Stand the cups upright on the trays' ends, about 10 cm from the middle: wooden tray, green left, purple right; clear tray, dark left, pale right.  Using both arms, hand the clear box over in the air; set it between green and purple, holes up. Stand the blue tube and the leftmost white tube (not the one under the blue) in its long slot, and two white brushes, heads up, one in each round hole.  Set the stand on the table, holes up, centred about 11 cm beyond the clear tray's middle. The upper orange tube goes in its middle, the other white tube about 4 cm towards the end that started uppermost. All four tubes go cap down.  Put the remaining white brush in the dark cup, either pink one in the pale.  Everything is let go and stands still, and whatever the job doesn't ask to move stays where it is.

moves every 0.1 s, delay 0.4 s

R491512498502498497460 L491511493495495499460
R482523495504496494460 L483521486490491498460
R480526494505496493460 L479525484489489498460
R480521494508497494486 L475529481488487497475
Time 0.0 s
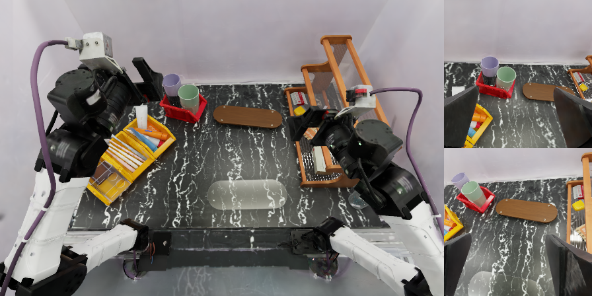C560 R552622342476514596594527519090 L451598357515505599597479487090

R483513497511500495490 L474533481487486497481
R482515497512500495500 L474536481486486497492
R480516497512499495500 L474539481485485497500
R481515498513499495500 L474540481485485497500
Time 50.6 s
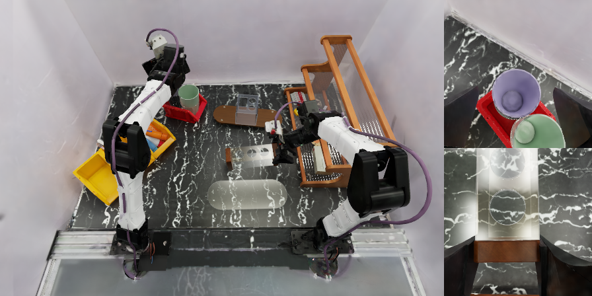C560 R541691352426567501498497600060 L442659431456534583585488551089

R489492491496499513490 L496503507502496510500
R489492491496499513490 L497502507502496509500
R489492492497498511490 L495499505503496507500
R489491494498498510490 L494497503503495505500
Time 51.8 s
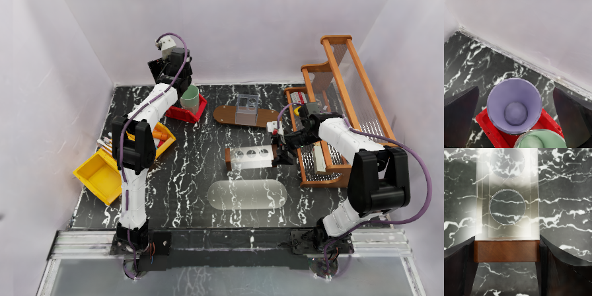C560 R540691350422563500498499600060 L443662434452528583586498551089

R492492496499499507490 L495497499502496502500
R492492496499499507490 L495498499502496502500
R492492497499499507490 L495498499502496502500
R494493498499499506490 L495498499502496502500
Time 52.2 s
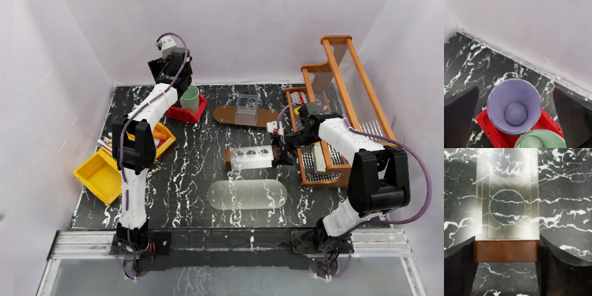C560 R540691350422563500498499600060 L443662434452528583586498551089

R496494499499499504490 L495498499501496502500
R497496499 L495498499501496502500
R498496499 L496499499501496502500
R498497499 L496499499501496502500
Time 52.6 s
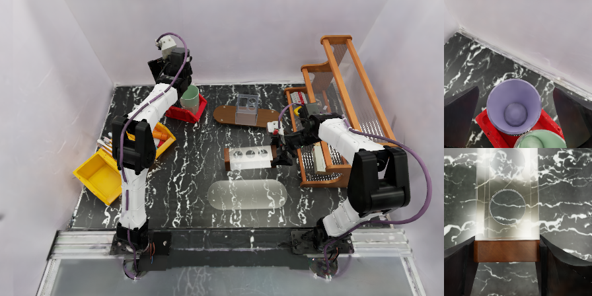C560 R539690350420560498498500600060 L443662434452528583586498551089

R498497499 L496499499501497502500
R499497499 L497499499501497502500
R499497499 L497499500501497502500
R499497499 L497500499501497502500
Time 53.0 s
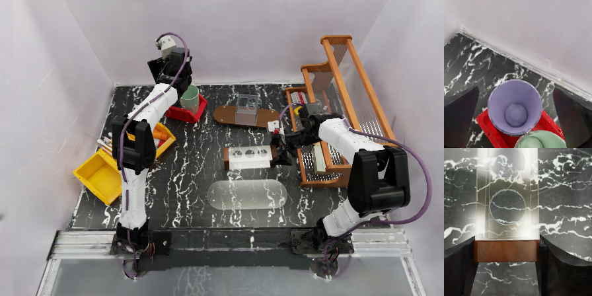C560 R538690350419559498498500600060 L442662434451527583586498552089

R498497499 L497500499501497502500
R498497499 L497500499501497502500
R499497499 L497501499500497502500
R499497499 L497501499
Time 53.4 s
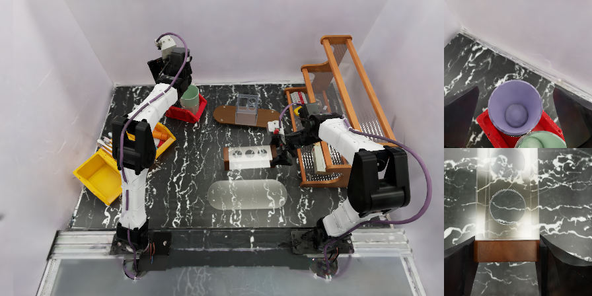C560 R538690350419559498498500600060 L442662434451527583586498552089

R499497499 L497501499
R499498499 L498502500
R499498499 L498502500
R496501501 L498510501
